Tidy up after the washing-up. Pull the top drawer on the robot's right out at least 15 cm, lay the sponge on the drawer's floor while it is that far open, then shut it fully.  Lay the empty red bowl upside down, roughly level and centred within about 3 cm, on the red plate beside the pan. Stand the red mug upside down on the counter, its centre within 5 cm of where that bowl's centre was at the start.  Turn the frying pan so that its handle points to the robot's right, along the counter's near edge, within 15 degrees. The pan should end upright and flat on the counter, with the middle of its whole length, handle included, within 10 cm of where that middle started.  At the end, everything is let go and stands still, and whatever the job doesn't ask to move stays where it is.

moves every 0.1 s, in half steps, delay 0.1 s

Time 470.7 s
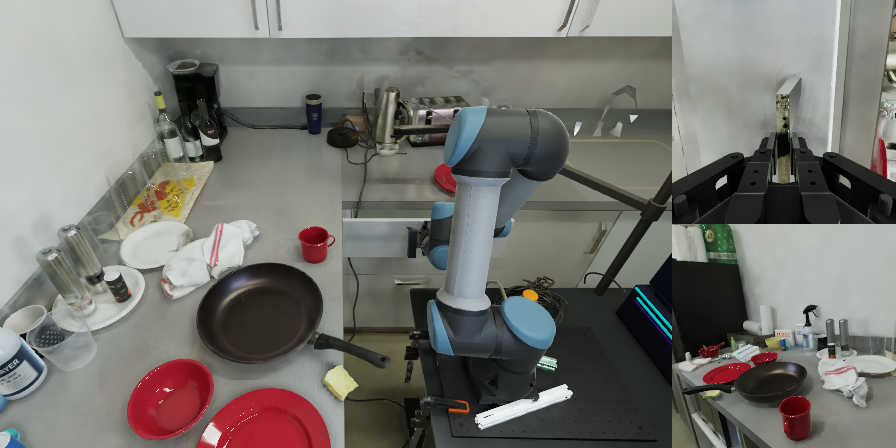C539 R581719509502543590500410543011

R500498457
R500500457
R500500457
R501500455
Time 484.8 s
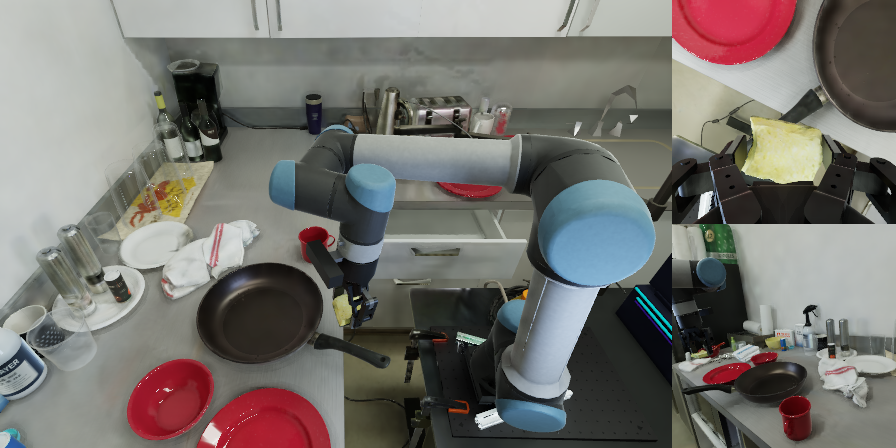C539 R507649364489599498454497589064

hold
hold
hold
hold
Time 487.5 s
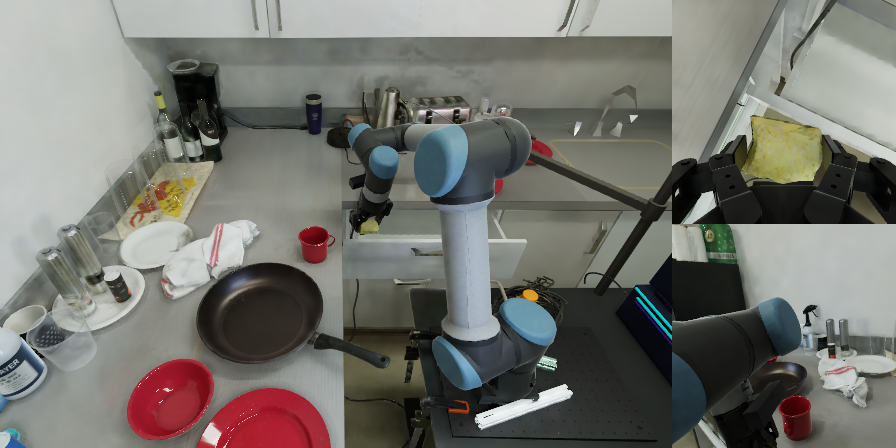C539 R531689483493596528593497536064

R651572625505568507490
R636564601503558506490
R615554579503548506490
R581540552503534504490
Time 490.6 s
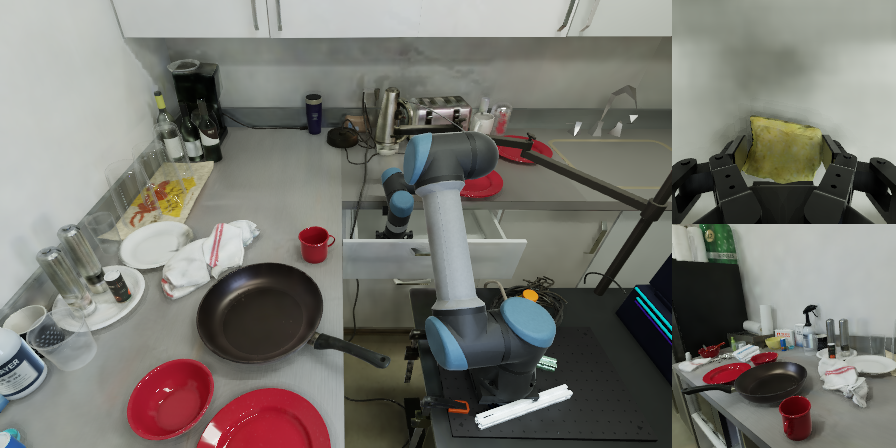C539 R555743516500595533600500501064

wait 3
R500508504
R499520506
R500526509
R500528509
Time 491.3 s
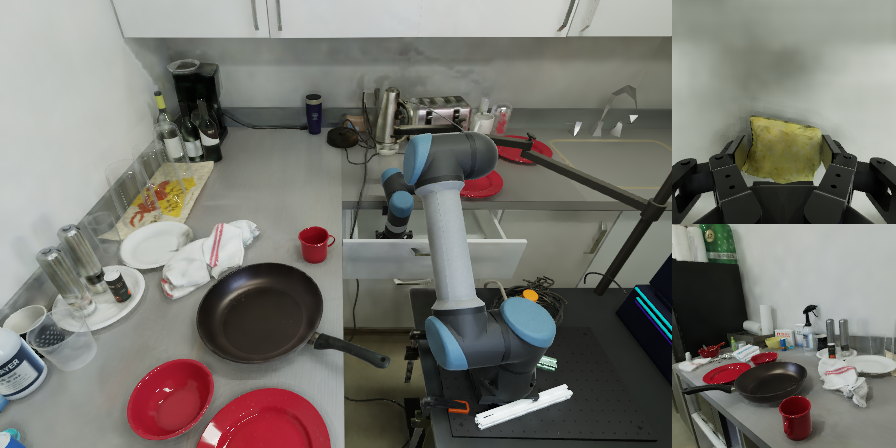C539 R555744517500594533600500501064

R501524507
R501520507
R500514504500500500520
R501510503500500500520
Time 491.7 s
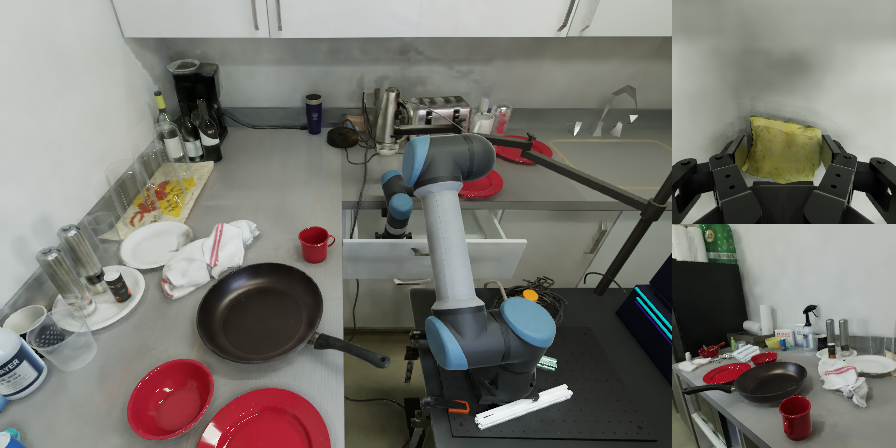C539 R554747518500594533600500501064

R502506501500500500520
R500504500500500500520
R500502500500500500516
hold
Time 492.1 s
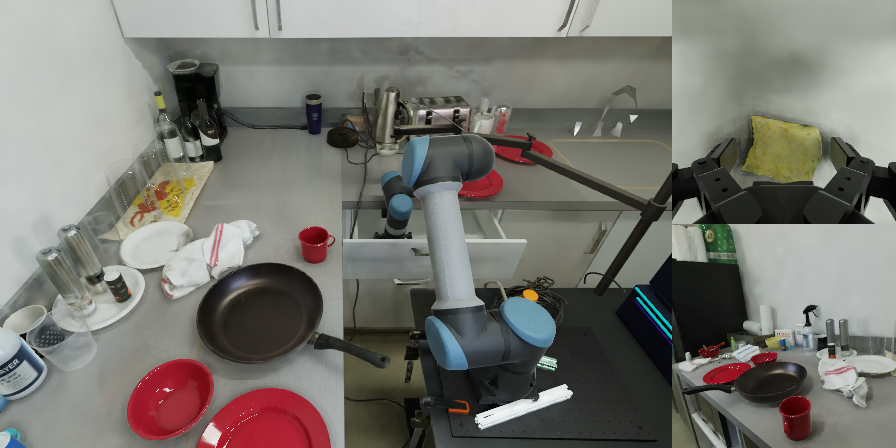C539 R554747518500594533600500501083

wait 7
R501458485
R502416471
R500376457500500500489
R500348448500500500489
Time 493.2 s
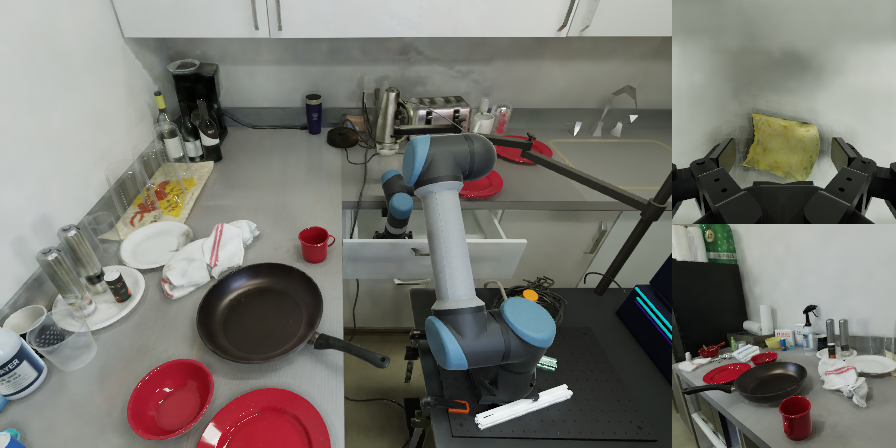C539 R555742516500594533600500501084

R500334441500500500479
R499328438500500500479
R499366450500500500480
R500366448500500500481
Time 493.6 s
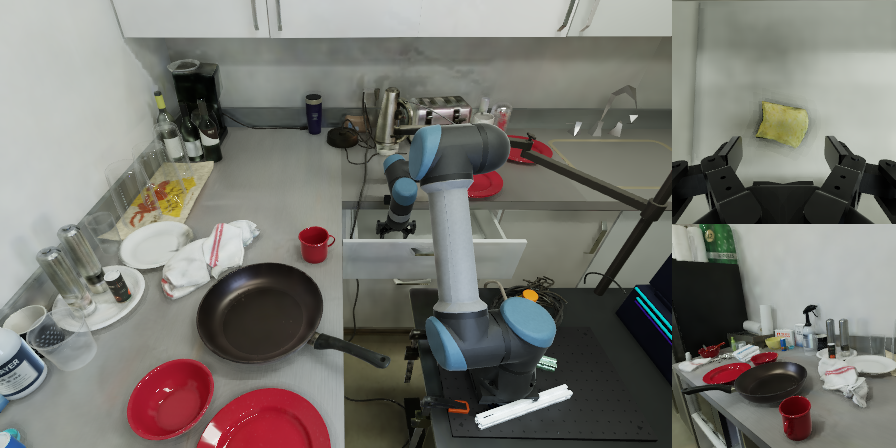C539 R555723510500594533600500501063

R504364446502500501490
R515364429512504499485
R529366411521506500493
R544376392533508497488
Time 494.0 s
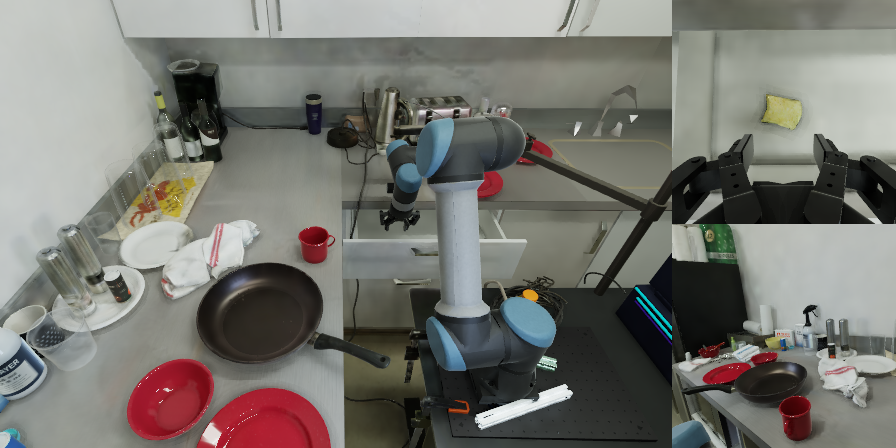C539 R556707503500594535600500500054

R557386379542510497489
R566394370549512497489
R571400366554512497490
R555426396542510497490
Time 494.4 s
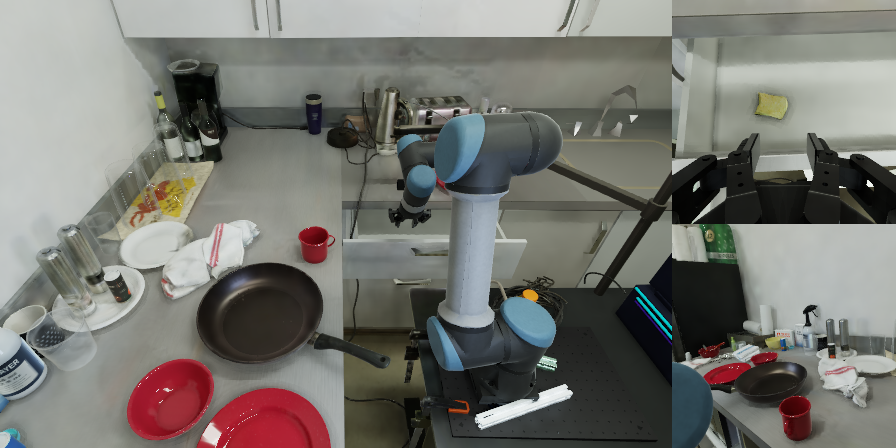C539 R562694489503586551600499496042

R558428395544510498490
R560426391544510498495
R548442412535508498495
R535458437526506498500
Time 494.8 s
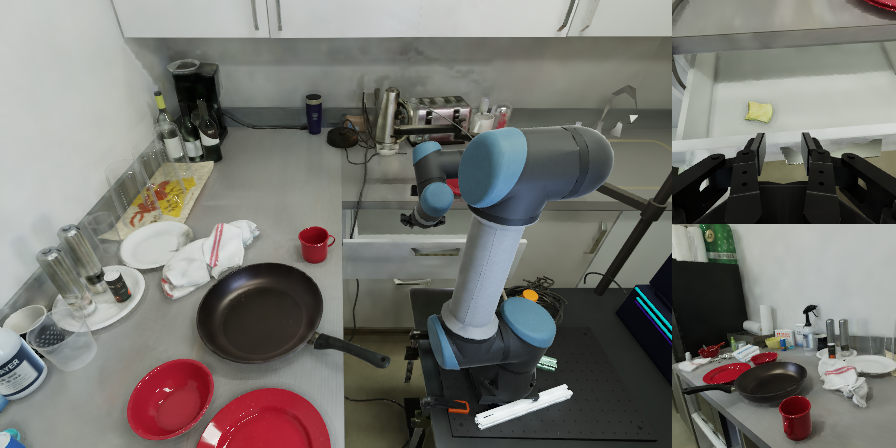C539 R569685477505575566600500492032

R521476461516504499500
R511488479509502500500
R507494488
R504498493
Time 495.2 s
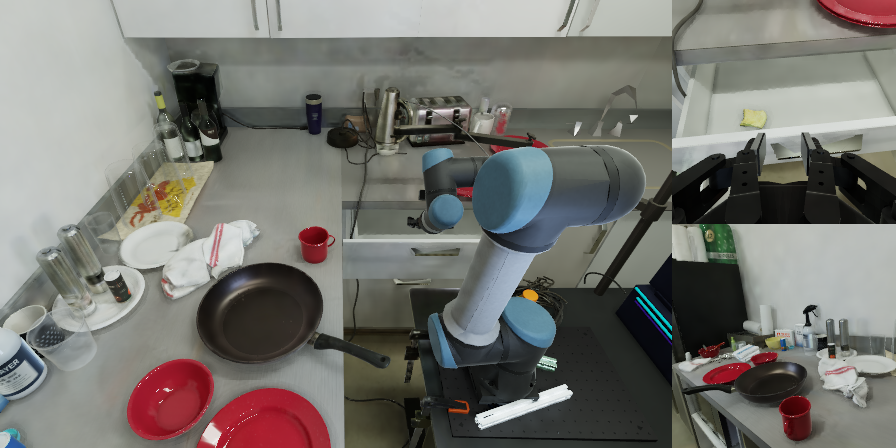C539 R572682472507571570600500490032

R502500496
hold
hold
hold
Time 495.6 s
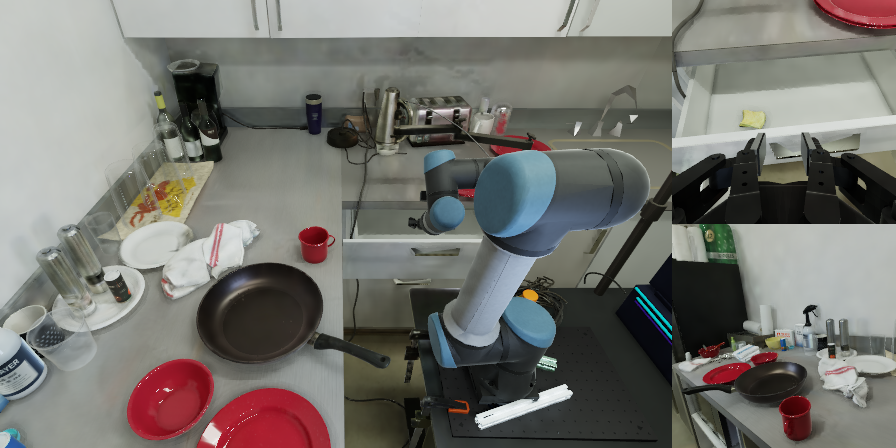C539 R572682472507570571600500490032

hold
R500512504
R505542512
R512586520
R519632524
R525668520
R530688511
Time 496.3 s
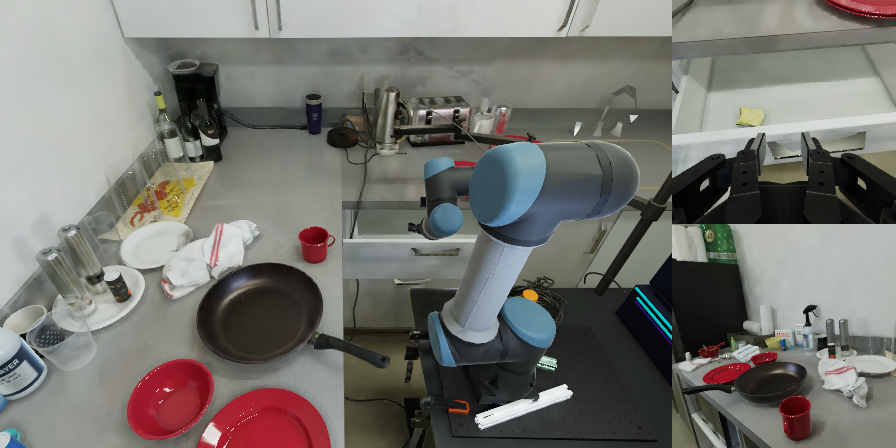C539 R573690474507570571600500490032

R532686499
R529666488
R524630485
R515586488
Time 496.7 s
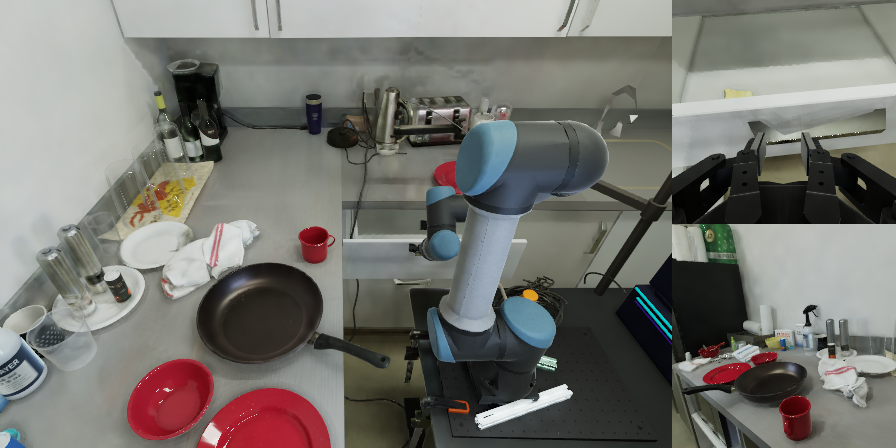C539 R577714475507570571600500490032

R509552491
R506528494
R502514496
R501508498
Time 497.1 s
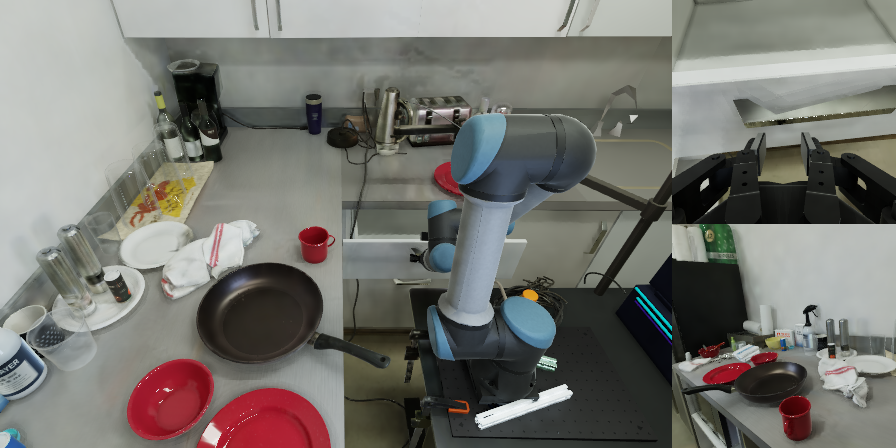C539 R578720474507570571600500490032

R501504498
hold
hold
hold
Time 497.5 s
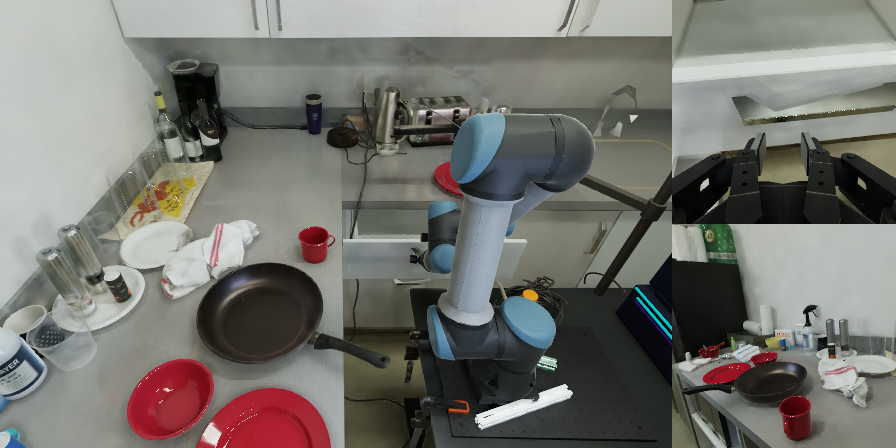C539 R578720474507570571600500490032

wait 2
R500498513
R498496551
R500494604
R499492660
R500500500
R500500500
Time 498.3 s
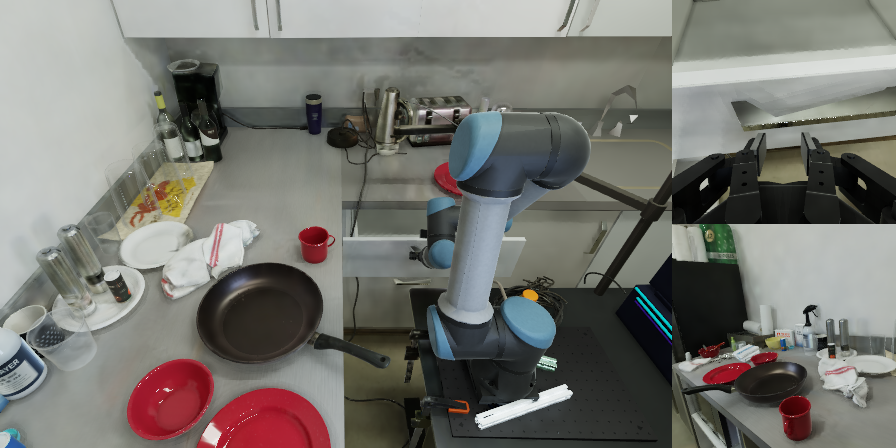C539 R578720480507571570600500490032

R502502467
R502500471
R500498482
R500498491
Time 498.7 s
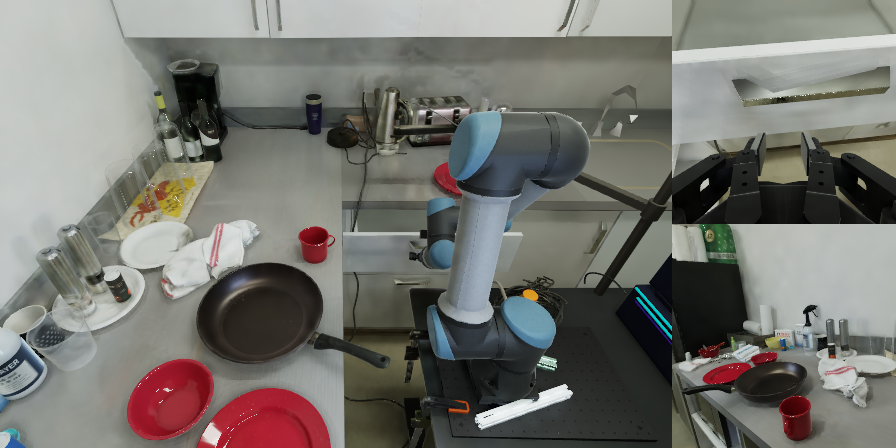C539 R578721477507571570600500490032

R499496497
hold
R500496500
hold
hold
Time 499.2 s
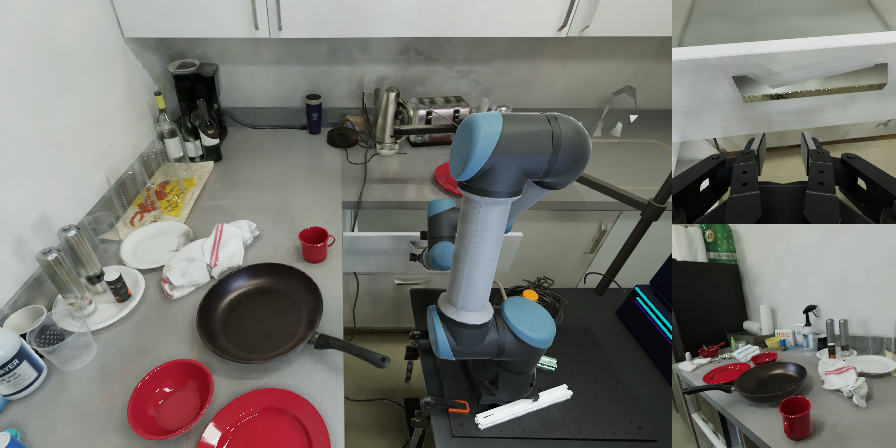C539 R578721476507571570600500490032

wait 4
R500500513
R499498524
R499498524
R500500530
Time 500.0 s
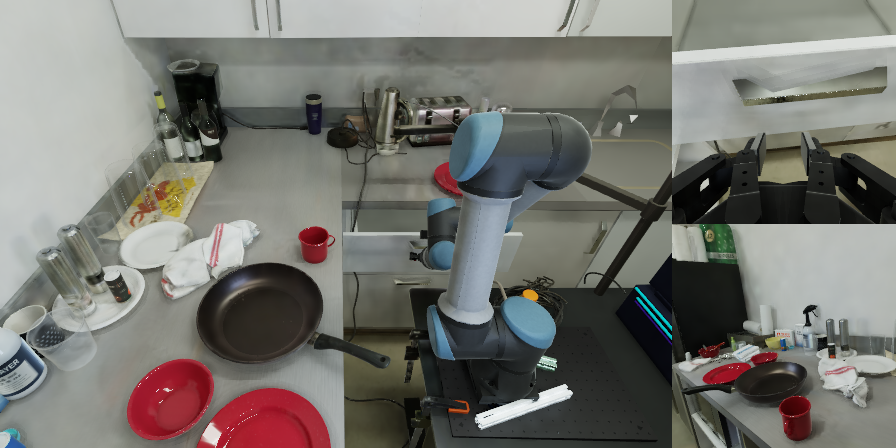C539 R578720478507570571600500490032

R498500533
R500502534
R499502536
R500502538
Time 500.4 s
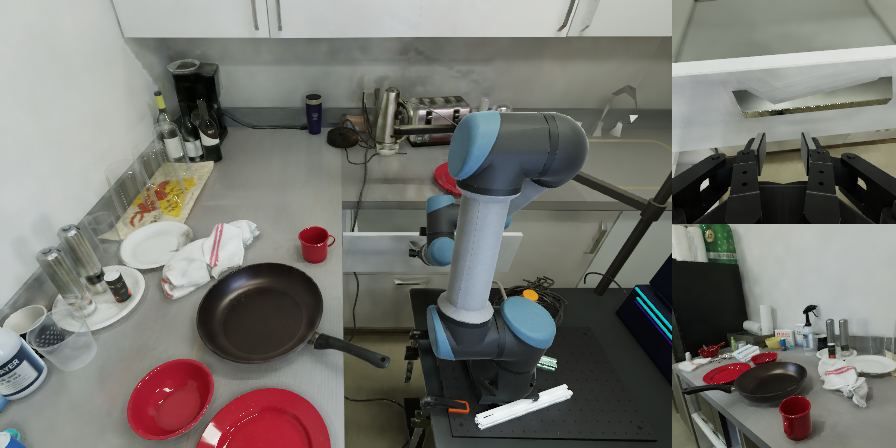C539 R578720481507570571600500490032

R500502543
R499502545
R500502547
R499502549
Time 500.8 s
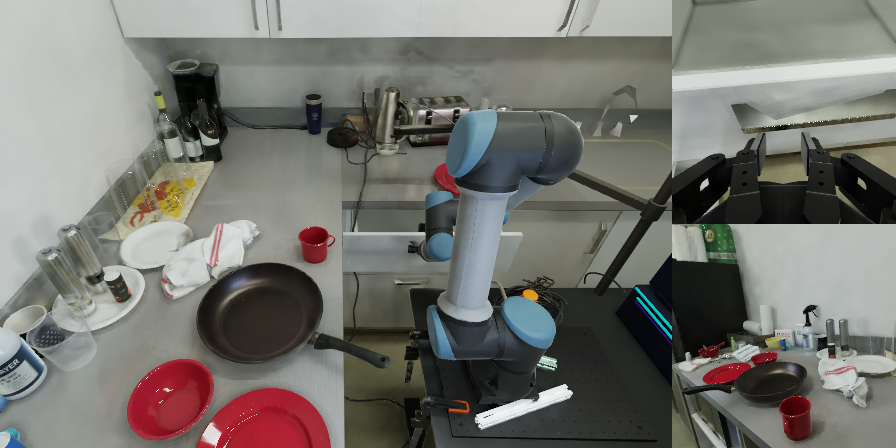C539 R578720486507570571600500490032

R500502552
R499502554
R499502554
R499502554
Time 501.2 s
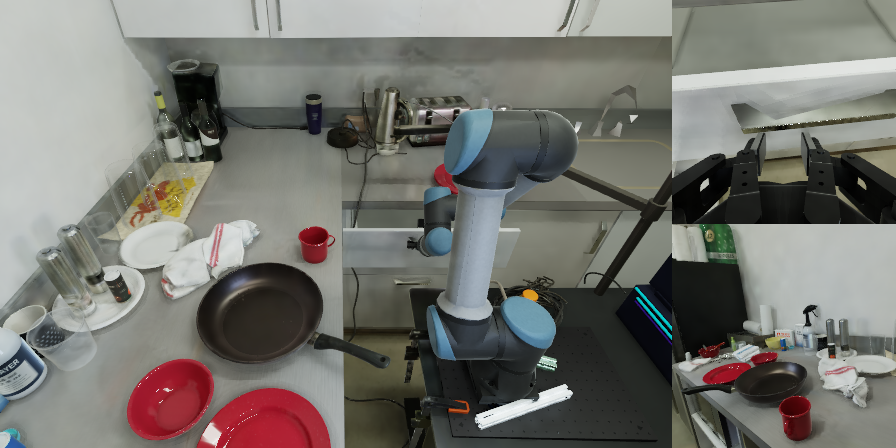C539 R578720492507570571600500490032

R500502543
R500502543
R500502543
R500502547
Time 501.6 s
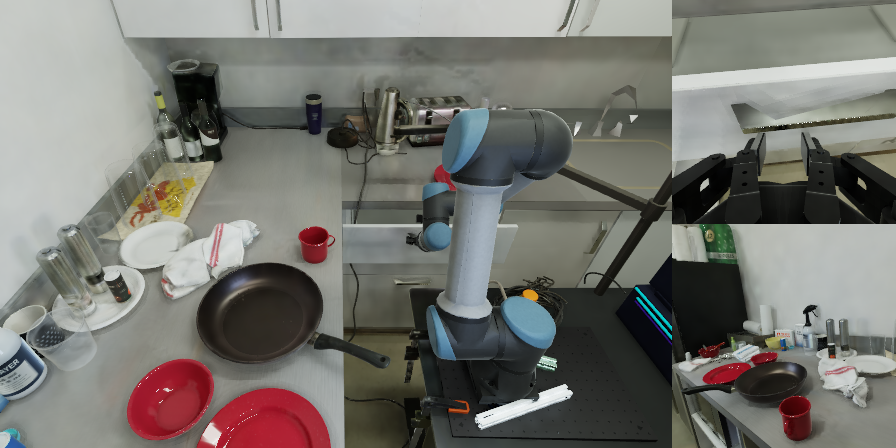C539 R578720497507570571600500490032

R501502550
R499502545
R499502545
R499502545
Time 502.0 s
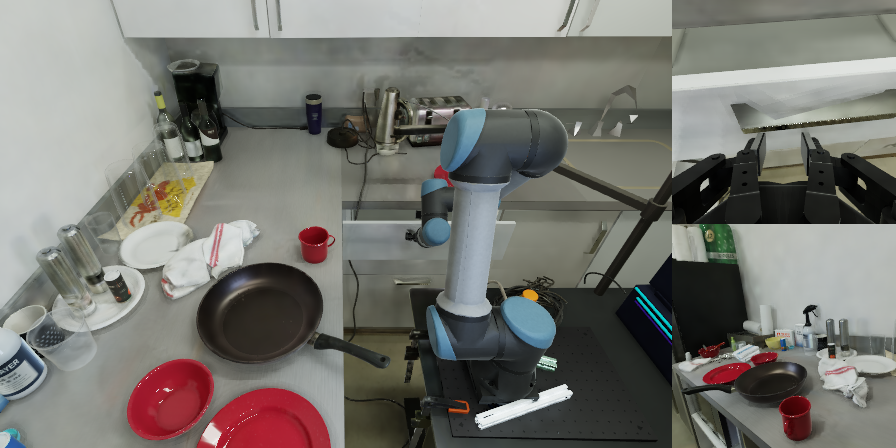C539 R578720502507570571600500490032

R499502545
R499502545
R500502543
R499500540
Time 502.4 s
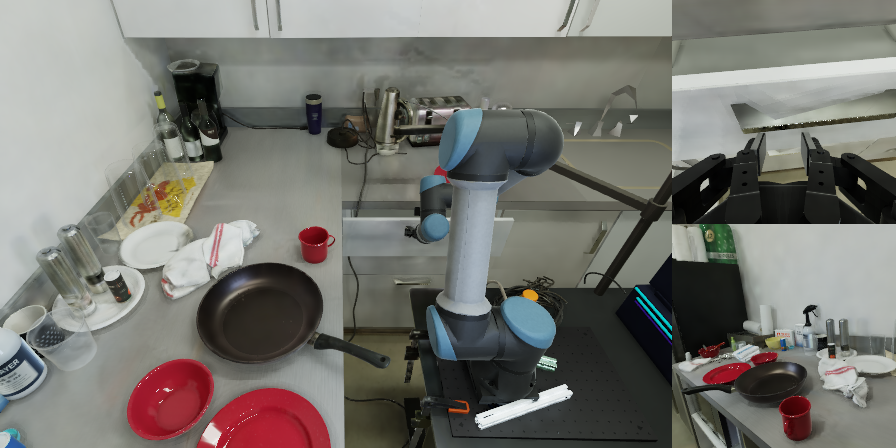C539 R578720507507570571600500490032

R500500538
R500500534
R499502531
R500502530
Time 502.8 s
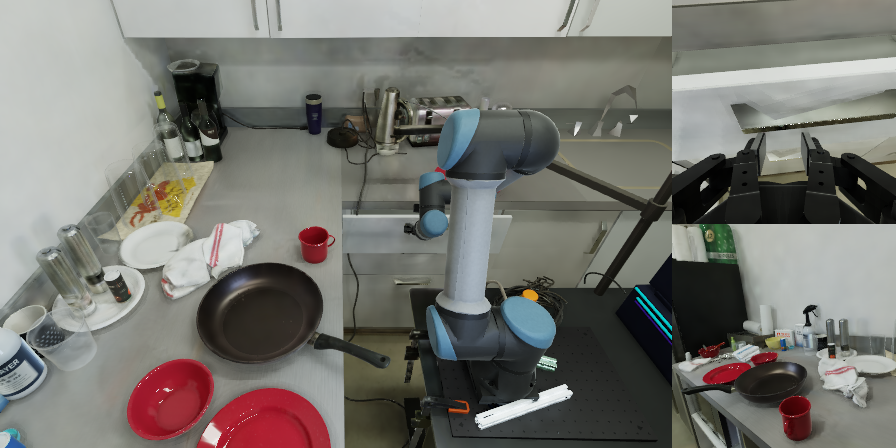C539 R578720511507571571600500490032

R499502527
R499502524
R500502522
R499502520
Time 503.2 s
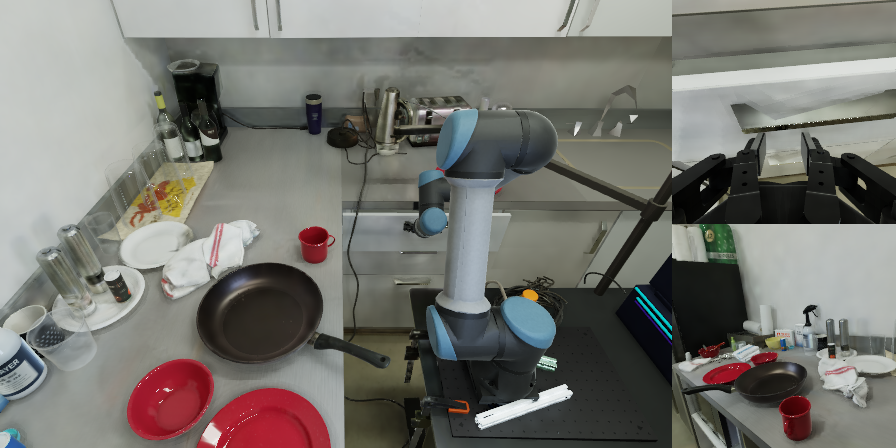C539 R578720514507571571600500490032

R500502518
R501502516
R499502515
R500502513
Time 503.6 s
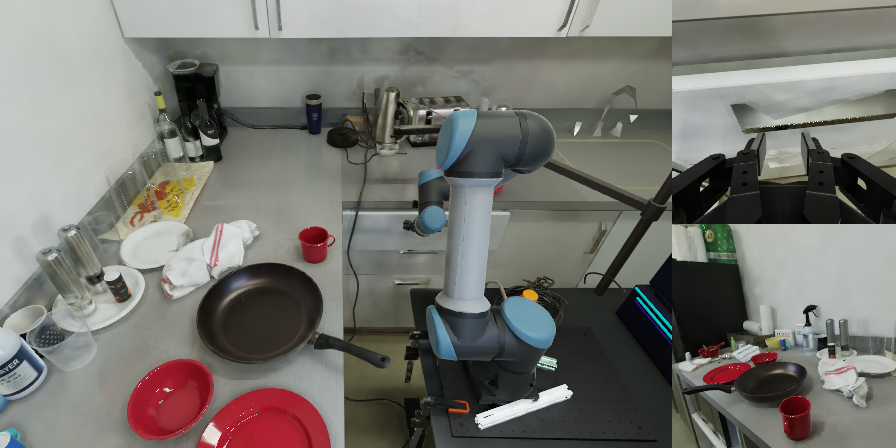C539 R578720515507571571600500490032

R500502513
R500502513
R500502513
R501502512
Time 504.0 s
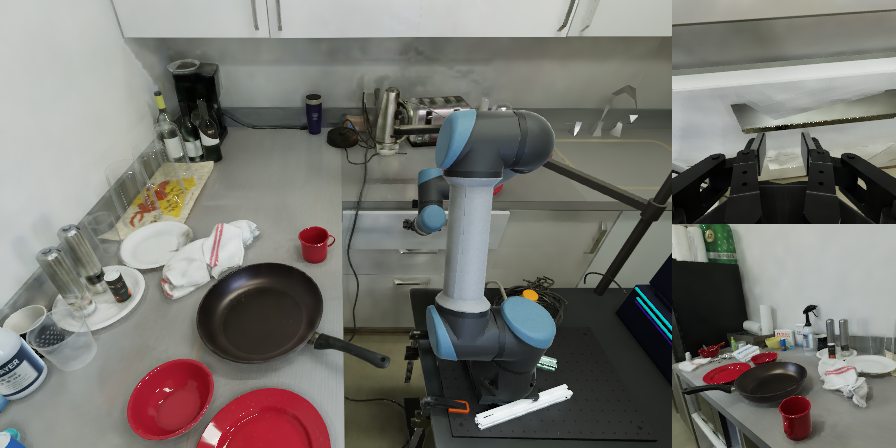C539 R578720517507571571600500490032

R501502512
R499502511
R499502511
R500502513
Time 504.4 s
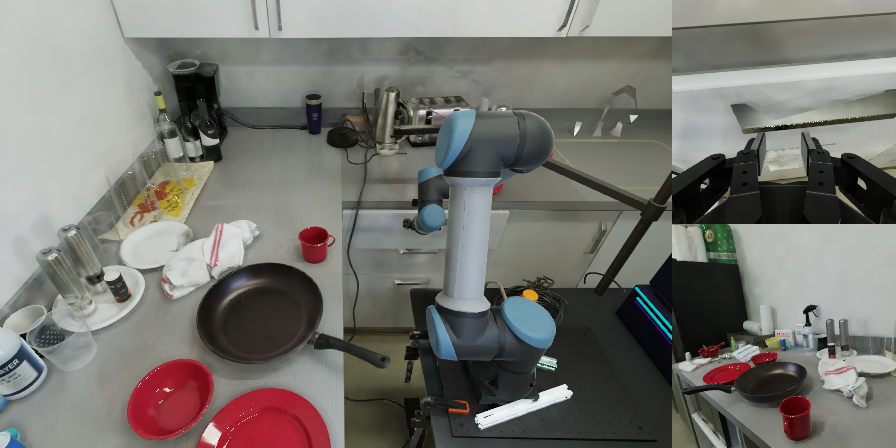C539 R578720517507571571600500490032

R500502513
R500502513
R499502511
R501502507
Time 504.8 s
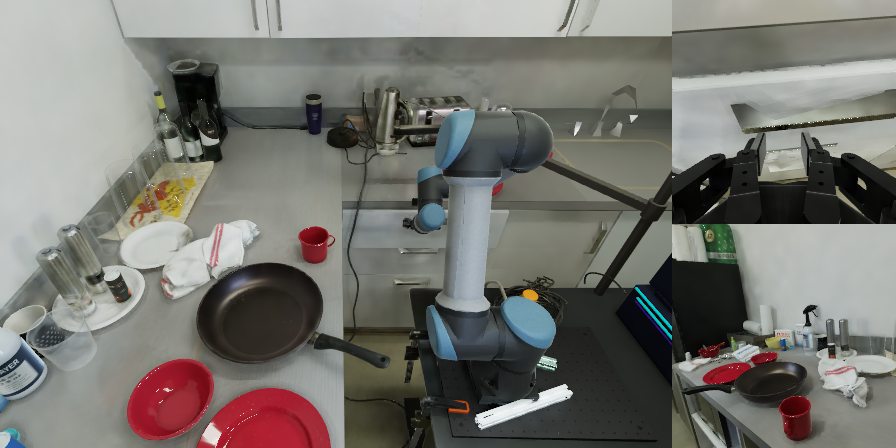C539 R578720519507571571600500490032

R499502506
R500502504
R500502504
hold
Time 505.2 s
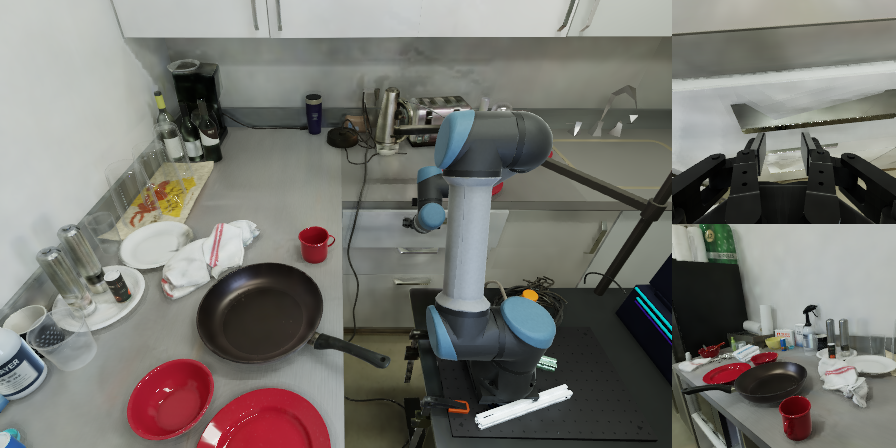C539 R578720519507570571600500490032

hold
hold
hold
hold
R500500500500500500468
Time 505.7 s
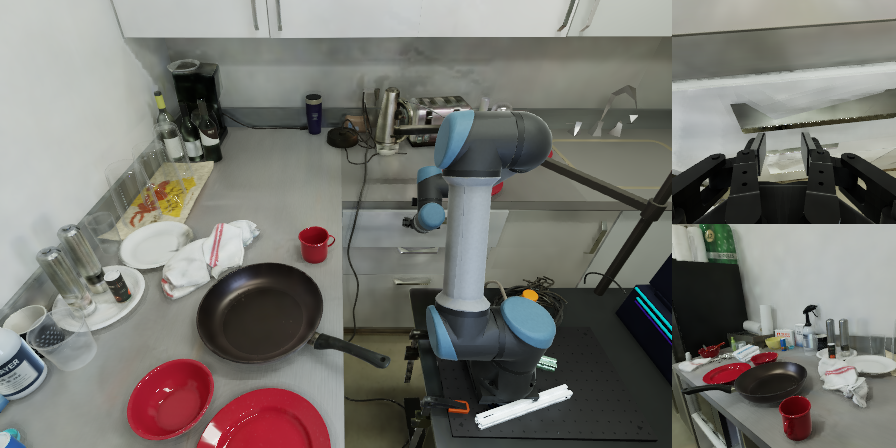C539 R578720520507570571600500490032

R499500502501500498468
R500500504501500498468
R499500506
R501500507500500500481
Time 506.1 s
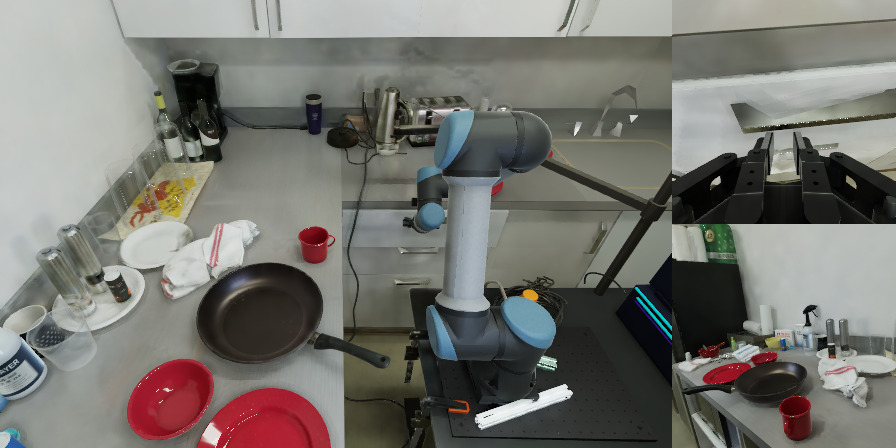C539 R578720520507570571600500490005

R500500509500500500495
R500500509
R500500509
R500500509
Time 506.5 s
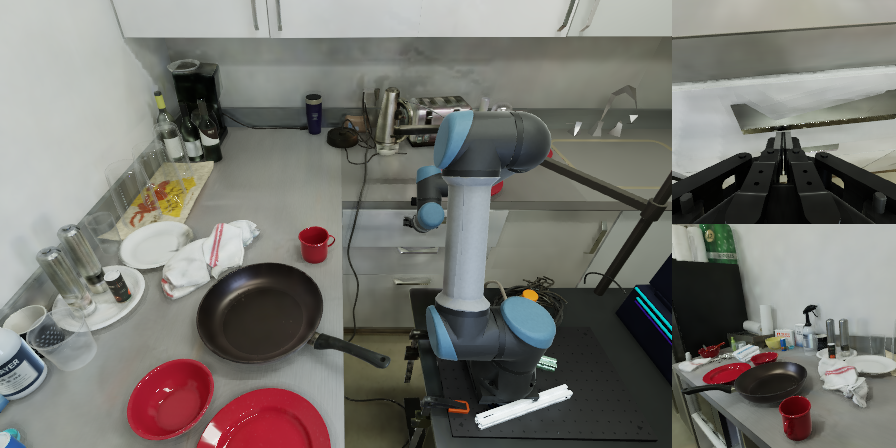C539 R578720521507570571600500490001

R500500509
R500500509
R500500509
R500500509
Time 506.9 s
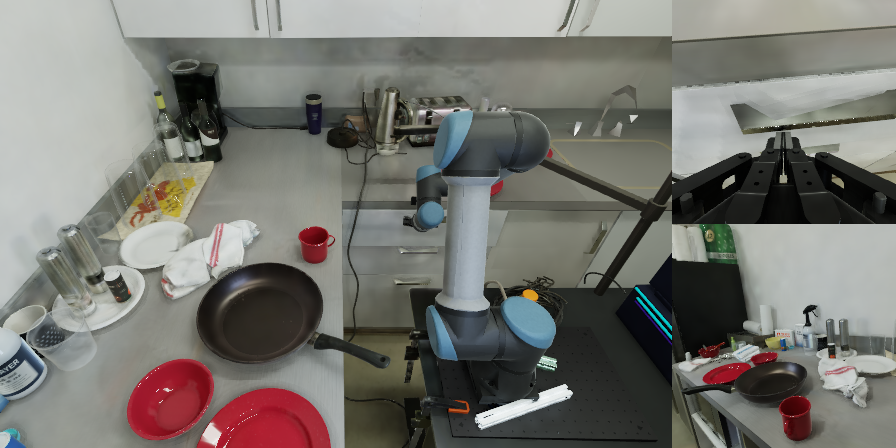C539 R578720522507570571600500490001

R500500509
R500500509
R500500509
R500500509
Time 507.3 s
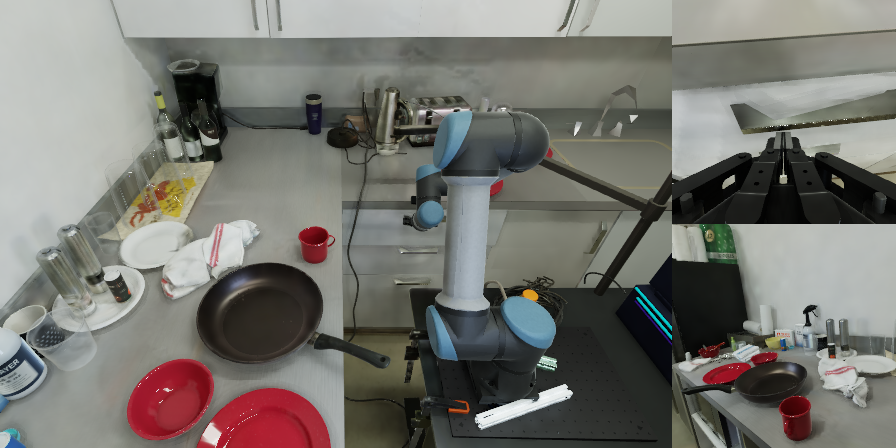C539 R578720523507570571600500490001

R498498508
R498498508
R498498508
R500500509
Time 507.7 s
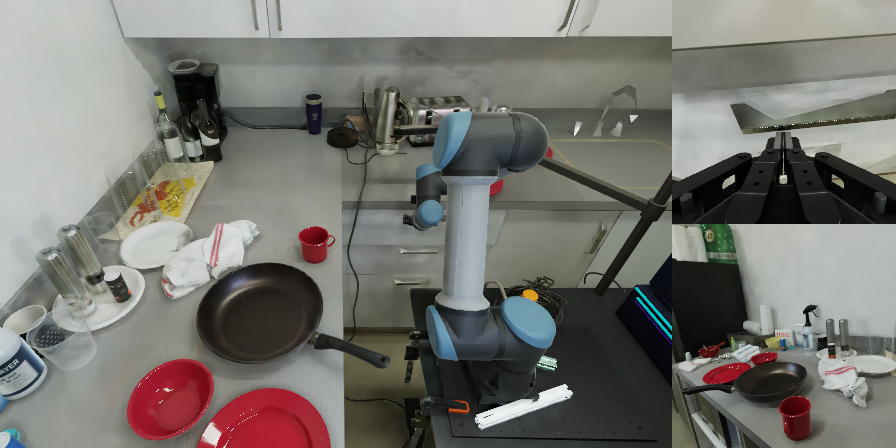C539 R578720524507570571600500490001

R500500509
R500500509
R500500509
R500500509
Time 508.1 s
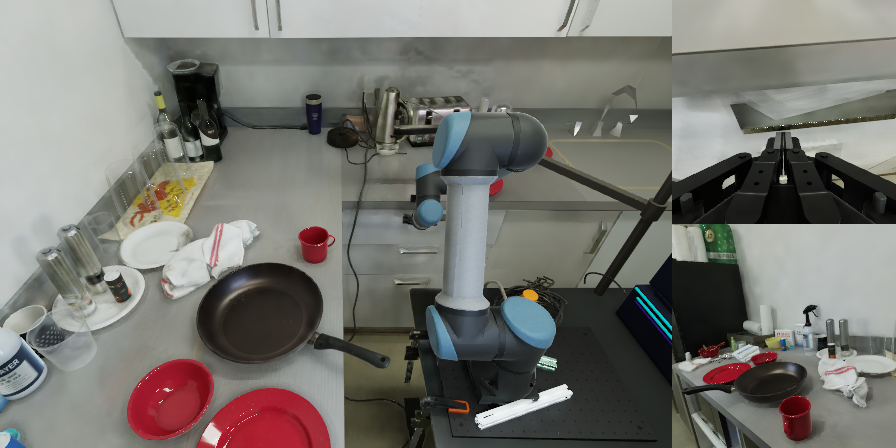C539 R578720525507570571600500490001

R500498509
R500498509
R500498509
R498500508
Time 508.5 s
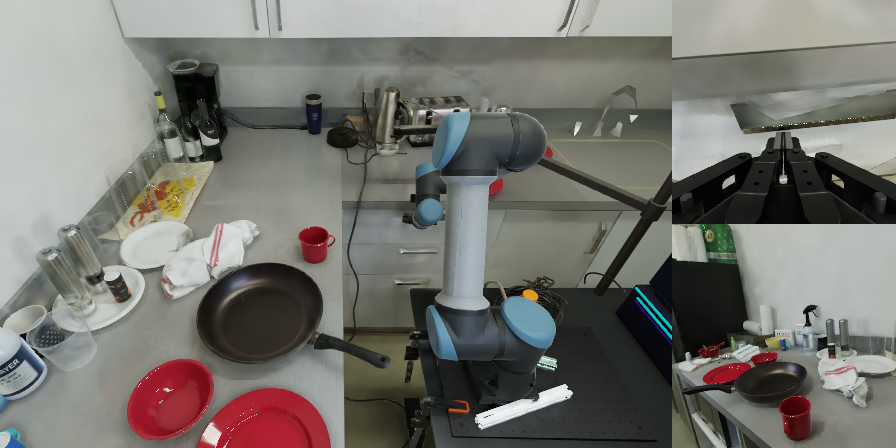C539 R578720526507570571600500490001

R500500509
R500498509
R498498508
R498498508
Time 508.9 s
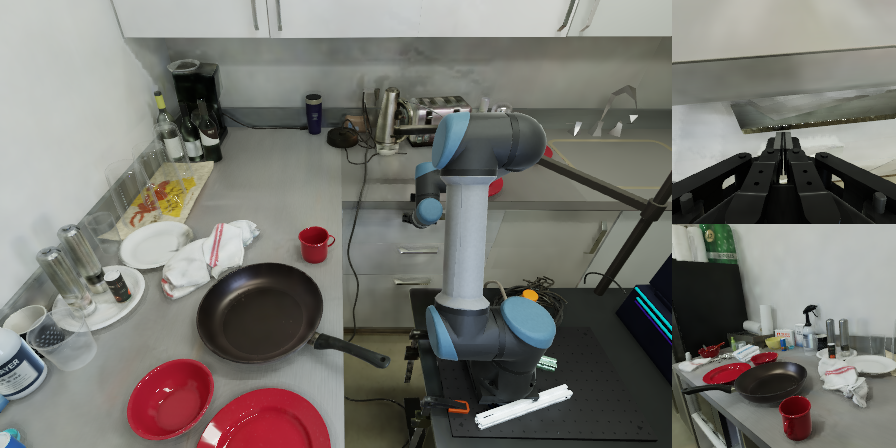C539 R578720526507570571600500490001

R498498508
R498498508
R499500506
R499500506
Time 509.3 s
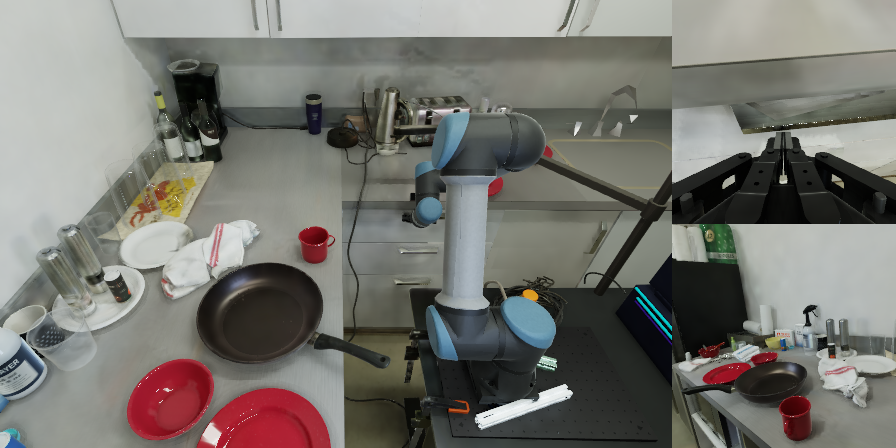C539 R578720527507571571600500490001

R499498506
R500500500
hold
R501500498
R500498496
hold
R497476467
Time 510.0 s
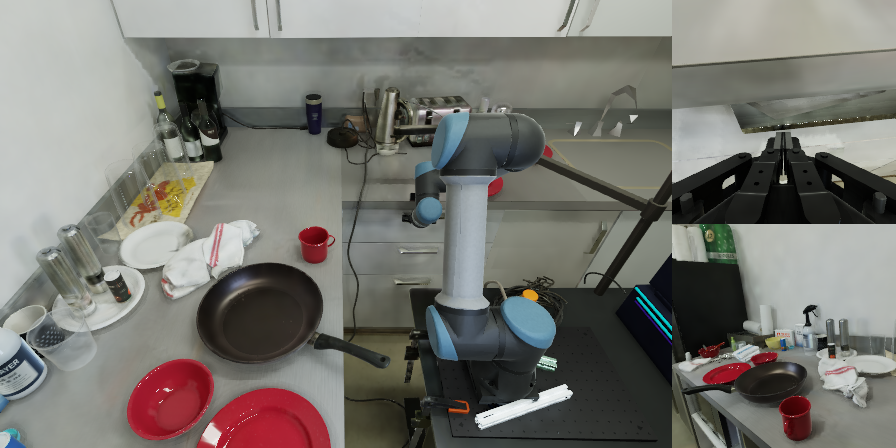C539 R578720527507571571600500490001

R497452437
R486414420500500500516
R477382411500500500516
R461354420500500500531
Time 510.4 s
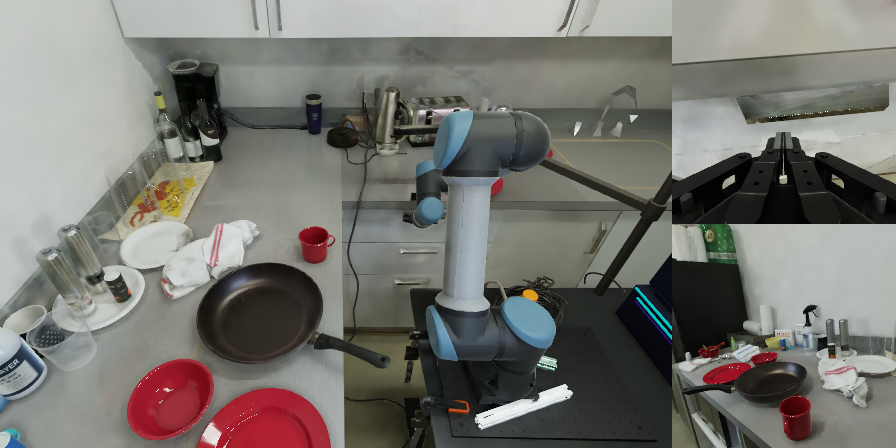C539 R577714521507570571600500490001

R451334431500500500531
R458368451500500500519
R462360457498488495515
R465352459497478492500
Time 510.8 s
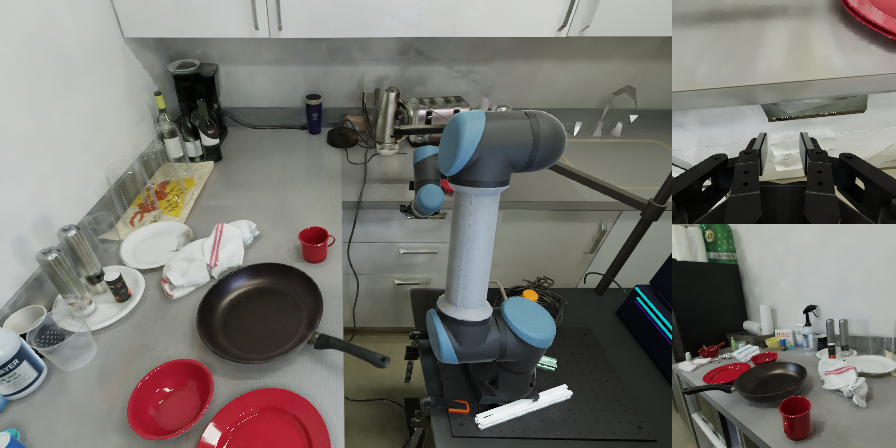C539 R573699514507571570600500491031

R466336457496468486500
R465322455497460485500
R472360463498468487500
R472356463499466486500
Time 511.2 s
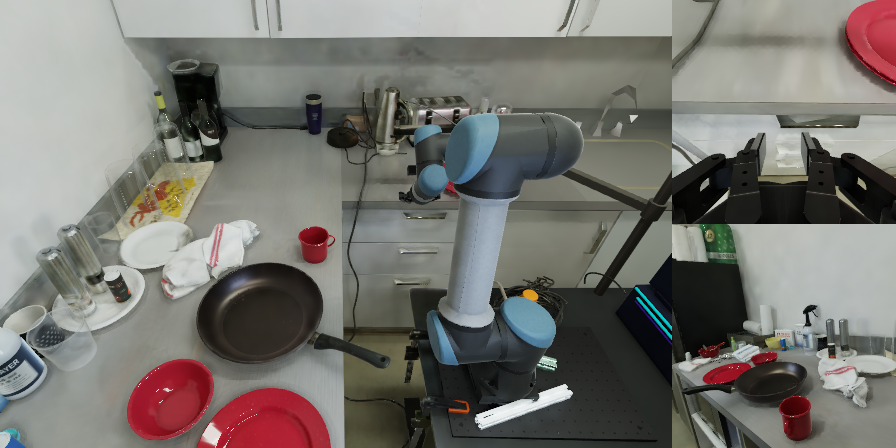C539 R568678508501572570600494504032

R472350463499464486500
R477380470498470487500
R484412478499478493500
R491446486500488496500
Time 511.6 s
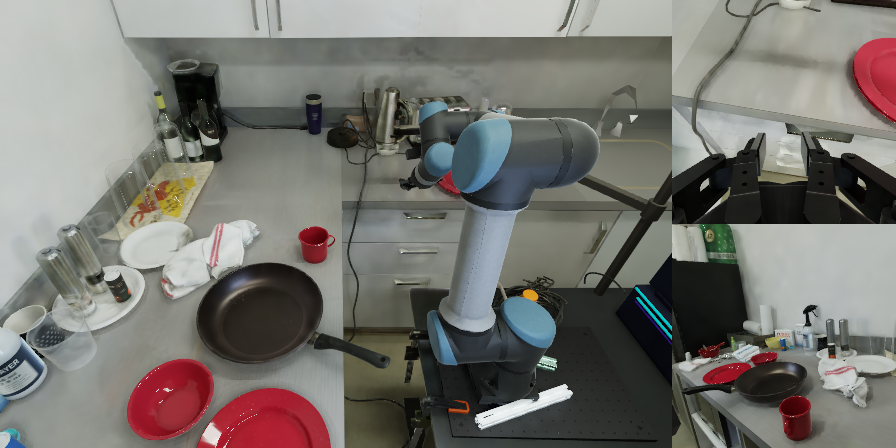C539 R565663505496573569598489517032

R497470492501494498500
R500482496
R501488498
R501492498
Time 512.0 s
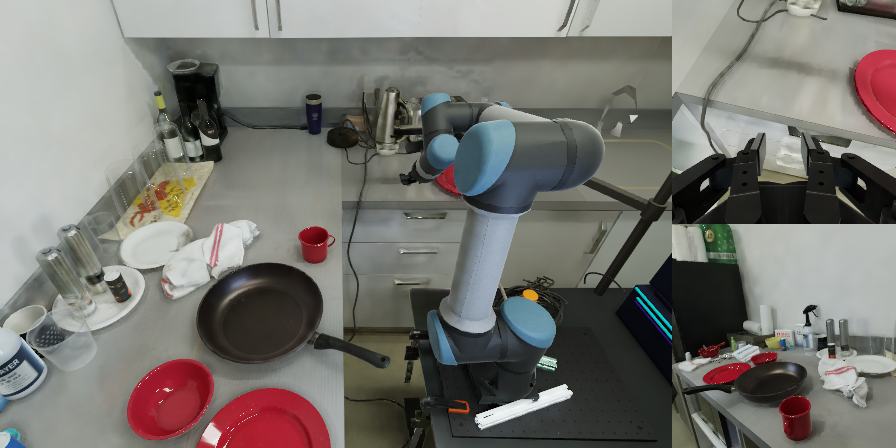C539 R564660504495573568597488520032

R501496498
hold
hold
hold
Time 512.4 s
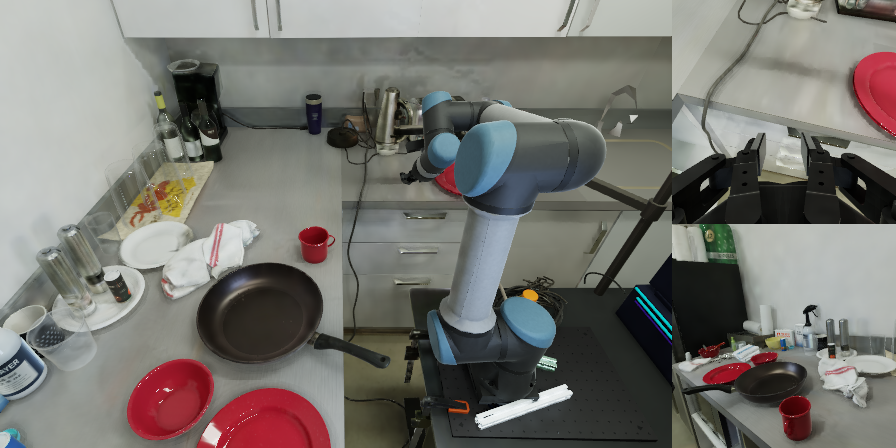C539 R564659504495572569597488520032

R500504500
R500504500
R500504500
R500504500
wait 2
R492504498498498499500
R471504496498488495500
R439504488498476490500
R396504479498458483500
R351504465498442478500
